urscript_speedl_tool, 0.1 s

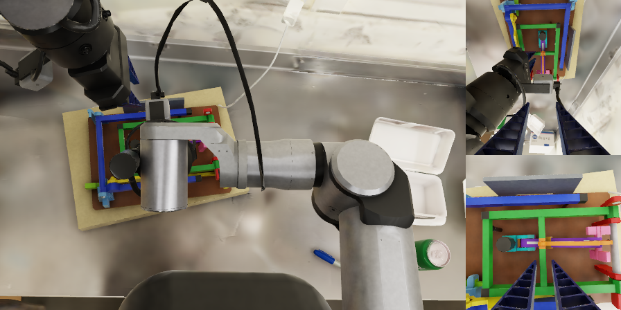R -38 774 265, -7 90 43, 99 0 16, 24. L -80 553 289, 25 97 4, -16 0 99, 40. Camera 878, 13 94 32, 99 -14 0

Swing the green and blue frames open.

speedl(in_tool([-0.001, -0.002, 0.036, 0.00, 0.00, 0.00]), a=5) # right
rq_move(197) # right
speedl(in_tool([0.000, 0.000, 0.000, 0.00, 0.00, 0.00]), a=5) # left
rq_move(154) # left
